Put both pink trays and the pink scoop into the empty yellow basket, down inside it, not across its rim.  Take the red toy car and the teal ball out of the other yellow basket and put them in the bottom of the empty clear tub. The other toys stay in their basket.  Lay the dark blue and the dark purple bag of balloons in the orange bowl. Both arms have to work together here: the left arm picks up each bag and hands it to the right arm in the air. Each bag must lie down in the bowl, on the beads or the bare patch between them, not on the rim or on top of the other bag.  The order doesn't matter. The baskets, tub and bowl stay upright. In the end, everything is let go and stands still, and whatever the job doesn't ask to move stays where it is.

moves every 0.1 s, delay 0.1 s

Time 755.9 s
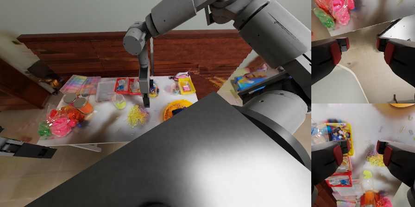C558 R484658358500600500499500400106e540512341 L371618265499600499597500477106e345551224 E468558

R499500493
R499500493
R500500493
R500500493
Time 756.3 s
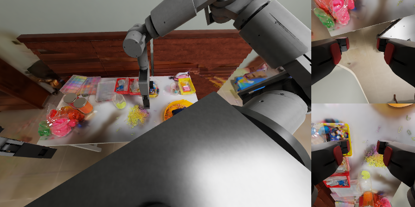C558 R484658356500600500500500400106e539512340 L371618265499600499597500477106e345551224 E468558

R499500496
hold
hold
hold
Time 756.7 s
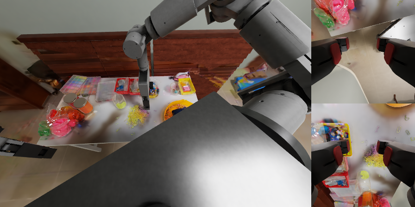C558 R484658354500600500500500400106e539511339 L371618265499600499597500477106e345551224 E468558

R500495501
R500489504499501499500
R500476503
R500466501
R509462496
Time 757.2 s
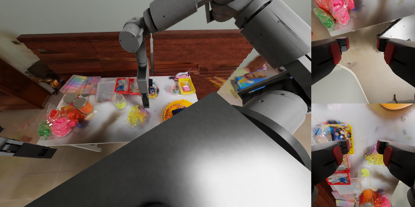C558 R483652355501600499499499400106e541509338 L371618265499600499597500477106e345551224 E468558

R517462493
R534469487
R546475483
R552479480
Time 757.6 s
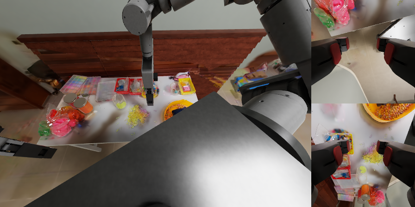C558 R490639352501600500500500400106e549499335 L371618265499600499597500477106e345552224 E468558

R552479481e547466477
R552480480e548470473
R551480480
R552480480
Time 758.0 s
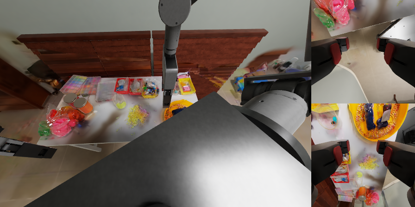C558 R514630343502600499500499400106e569486327 L371618265499600499597500477106e345552224 E468558

R552480480
R549481481
R546482482e550494467
R534486487e537496470
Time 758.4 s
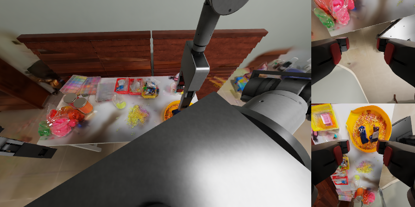C558 R537622334501600500499500400106e593480317 L371618265499600499597500477106e345552224 E468558

R524490490
R512495495
R503498499
hold
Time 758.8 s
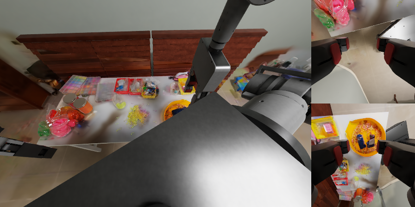C558 R546618330501600500499500400106e604479309 L371618265499600499597500477106e345552224 E468558

hold
hold
hold
hold
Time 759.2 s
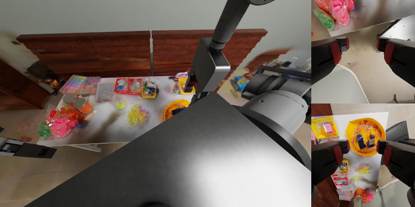C558 R546618330501600500499500400106e604479309 L371618265499600499597500477106e345552224 E468558

hold
hold
hold
hold
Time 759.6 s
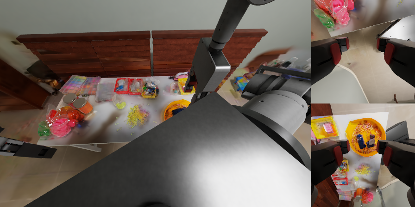C558 R546618330501600500499500400106e604479309 L371618265499600499597500477106e345552224 E468558

hold
hold
hold
hold
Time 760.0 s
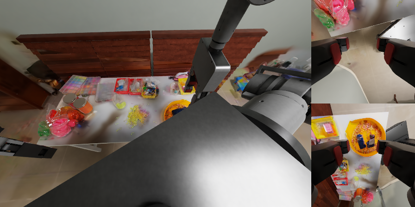C558 R546618330501600500499500400106e604479309 L371618265499600499597500477106e345552224 E468558

done
